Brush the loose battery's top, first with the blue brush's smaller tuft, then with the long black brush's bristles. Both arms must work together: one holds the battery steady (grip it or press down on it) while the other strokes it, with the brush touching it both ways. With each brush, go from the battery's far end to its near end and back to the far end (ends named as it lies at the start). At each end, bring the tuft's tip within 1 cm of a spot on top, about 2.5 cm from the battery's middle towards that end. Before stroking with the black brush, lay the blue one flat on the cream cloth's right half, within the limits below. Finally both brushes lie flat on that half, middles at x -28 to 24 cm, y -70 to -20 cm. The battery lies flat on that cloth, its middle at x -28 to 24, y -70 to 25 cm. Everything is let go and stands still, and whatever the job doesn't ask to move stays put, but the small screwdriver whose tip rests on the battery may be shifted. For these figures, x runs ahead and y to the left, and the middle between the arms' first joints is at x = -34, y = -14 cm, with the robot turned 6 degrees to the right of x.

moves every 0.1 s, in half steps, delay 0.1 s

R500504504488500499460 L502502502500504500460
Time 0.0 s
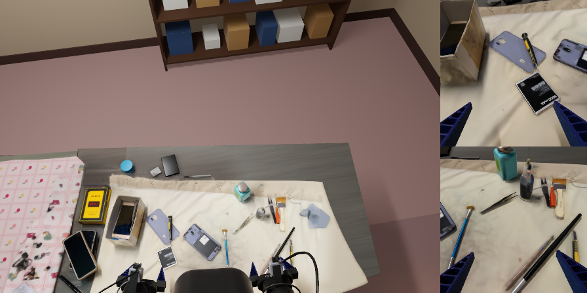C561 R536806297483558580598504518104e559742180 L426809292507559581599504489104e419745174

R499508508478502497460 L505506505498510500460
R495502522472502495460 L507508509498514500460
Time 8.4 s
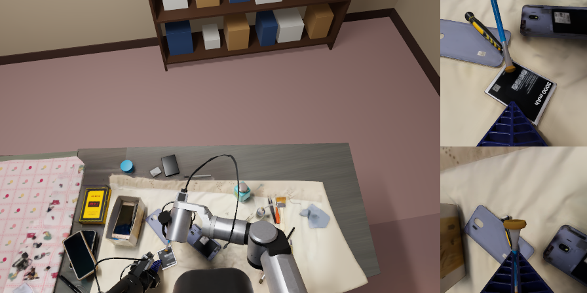C561 R448811334480592533595527484005e524733295 L434830300543564563583500444000e380745207

R490500497505502505495e501492504
R496500498e501488506
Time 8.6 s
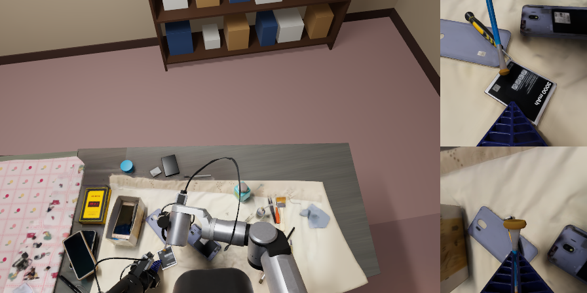C561 R446811333478591536594530483005e524733295 L434830300543564563583500444000e380745207

R502496502
hold
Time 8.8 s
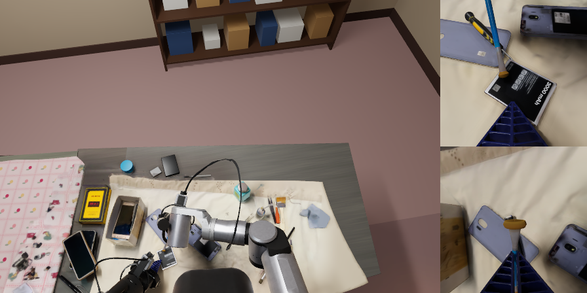C561 R446811333478591536594530483005e524732295 L434830300543564563583500444000e380745207

hold
hold
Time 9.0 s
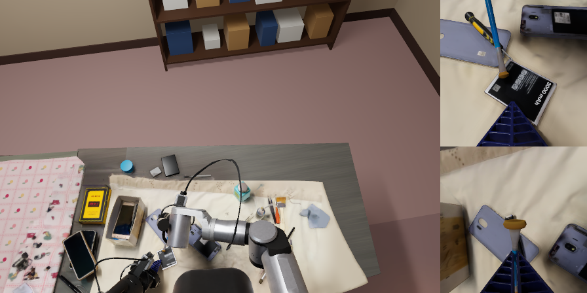C561 R446811333478590536594530483005e525732295 L434830300543564563583500444000e380745207

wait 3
R501510504 L498506500
R503520508 L496510498
R503522508 L499508496
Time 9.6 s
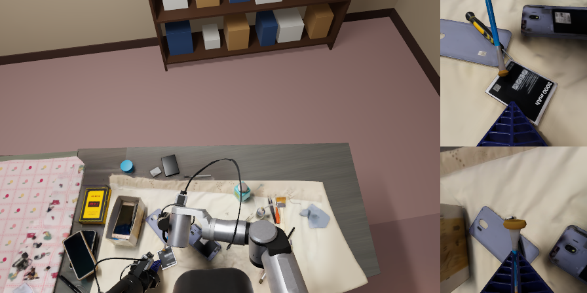C561 R447811334478590537594530484005e524732295 L434830300543564564583500444000e380746207

R501518506 L499508496
R502512496 L499508496
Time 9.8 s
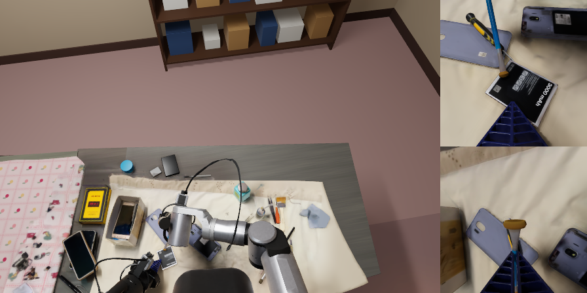C561 R447814335478590537594530484005e524733295 L434830300543563564583500444000e380746207

R505510489 L497508494
R514510471e515496506 L497508494
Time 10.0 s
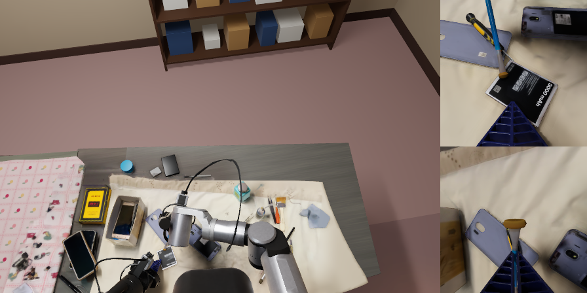C561 R447814335478590537594530483005e524733295 L434830300543563564583500444000e380746207

R519508460e525498507 L497508494
R520506454 L499506496
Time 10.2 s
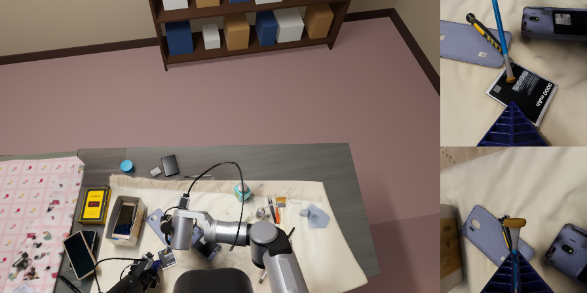C561 R449815332478590537594530483005e526733295 L434830300543563564583500444000e380746207

R518506452 L499506496
R515508464 L497508494
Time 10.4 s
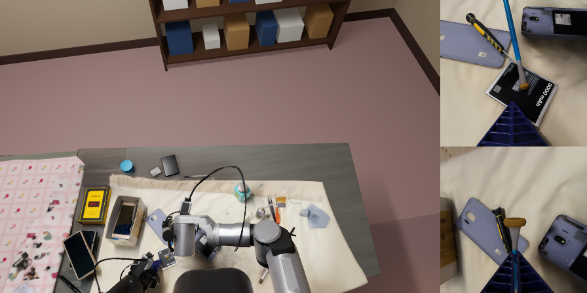C561 R451815327478590537594530483005e529733296 L434830300543563564583500444000e380746207

R509508475 L497508494
R502508498 L497506496
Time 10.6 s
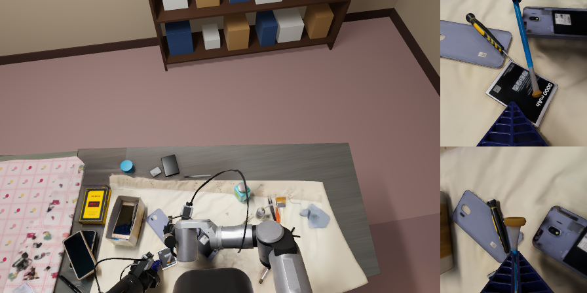C561 R452816324478590537594530483005e531734296 L434830300543563564583500444000e380746207

R494508513 L497506496
R488506533 L497506494
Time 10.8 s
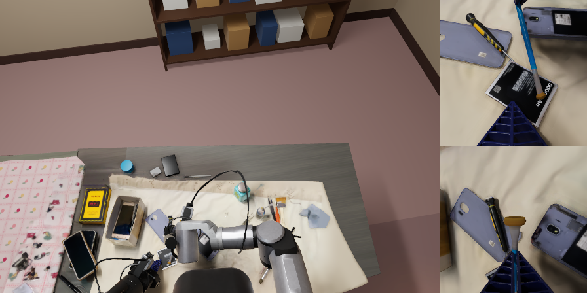C561 R452817324478590536594530484005e531734296 L434830300543563564583500444000e380746207

R482504544 L497508494
R488502533 L499508496
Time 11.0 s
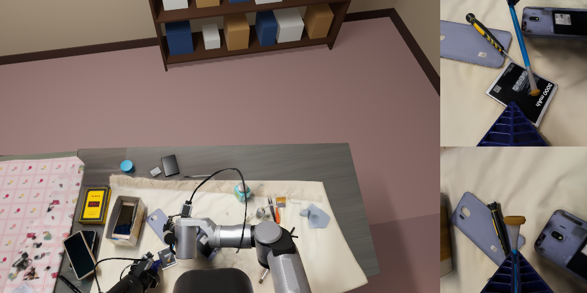C561 R450817328478591536594530484005e529734295 L434830300543563564583500444000e380746207

R488502529 L499506496
R486504529 L497506494
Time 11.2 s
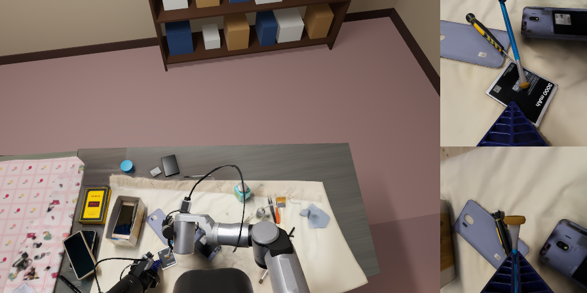C561 R449818331478591536594529484005e527734295 L434830300543563564583500444000e380746207

R488502531 L497506494
R493502521 L497506494
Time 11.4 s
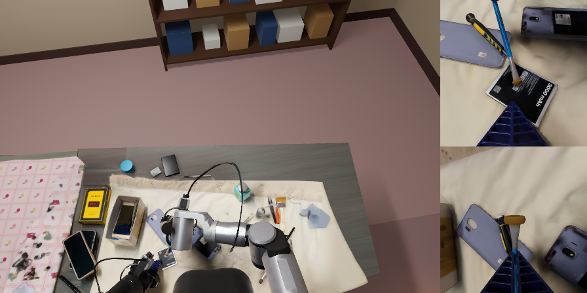C561 R448818334478591536594530484005e525733295 L434830300543563564583500444000e380746207

R494502517 L497508494
R492502515e482488500 L497508494
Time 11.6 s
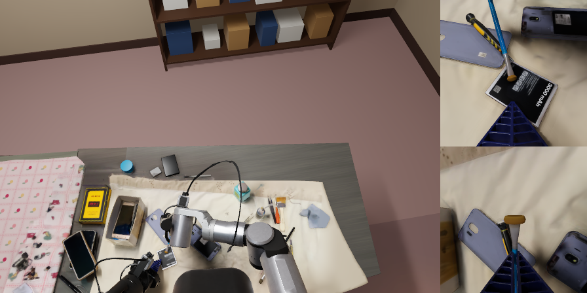C561 R447818335478591536594530484005e523733294 L434830300543563564583500444000e380746207

R492502513e482486500 L497506494
R497502512 L497506494
